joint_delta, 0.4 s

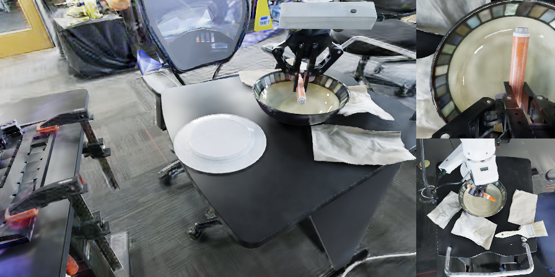R joints 2 41 -1 -101 1 142 -61, 657 20 72, -1 1 -100, -87 50 1, 16. Camera 335 -415 350, 19 76 -63, 95 -30 -7

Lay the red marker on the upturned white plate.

R503388493377499512521485
